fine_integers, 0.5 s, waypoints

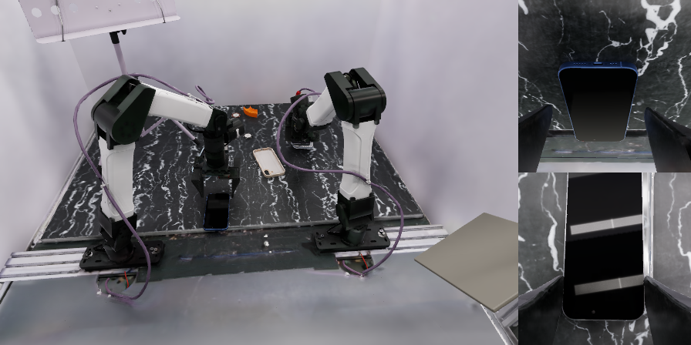R 449 -248 38, 79 -14 -60, -16 -99 3, 71. L 184 59 39, -1 1 -100, -6 -100 -1, 85. Camera -503 -10 719, 75 -6 -66, -9 -100 0
44907,-24814,3835,27203,-1948,13570,7149,18440,5855,3931,-31265,958,108,8463

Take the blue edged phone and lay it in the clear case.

45910,-24802,5019,26907,-2136,14291,5494,17815,5744,3434,-31325,1103,506,8520
